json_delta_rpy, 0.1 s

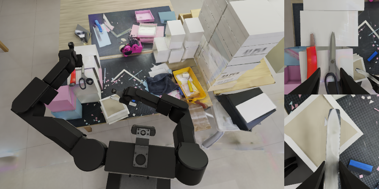R 420 169 158, 9 38 -92, 98 -18 3, 24. L 509 436 411, 33 8 -94, 25 -97 1, 34. Camera -84 -2 1266, 45 3 -89, 10 -99 2

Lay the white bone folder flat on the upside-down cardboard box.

{"right": {"position": {"x": -4.0, "y": 13.8, "z": -2.0}, "rotation": {"roll": -0.2, "pitch": -0.1, "yaw": 3.9}, "grip": 0.19}, "left": {"grip": 0.35}}
